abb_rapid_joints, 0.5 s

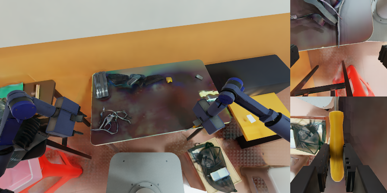R joints -49 55 38 -106 45 97 -62, 376 -292 30, -1 0 -100, 92 40 -1, 12. L joints 61 77 -65 -112 -39 109 49, 349 305 103, 1 -34 -94, -100 -2 0, 81. Base. Head 0 60. Camera 135 -1 751, 50 0 -87, 0 -100 0
T_ROB_R: MoveAbsJ [-49.0,54.7,38.3,-106.0,45.4,96.6,-62.4], vmax, fine, tool0;
T_ROB_R: g_MoveTo 12.5;
T_ROB_L: MoveAbsJ [61.3,77.4,-65.4,-111.9,-39.1,108.9,49.1], vmax, fine, tool0;
T_ROB_L: g_MoveTo 81.5;
Set_base [0.0,0.0,0.0];
Set_head [0.0,60.0];

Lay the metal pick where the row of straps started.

T_ROB_R: MoveAbsJ [-47.2,56.4,40.9,-107.4,46.4,101.7,-54.0], vmax, fine, tool0;
T_ROB_R: g_MoveTo 0.0;
T_ROB_L: g_MoveTo 82.0;
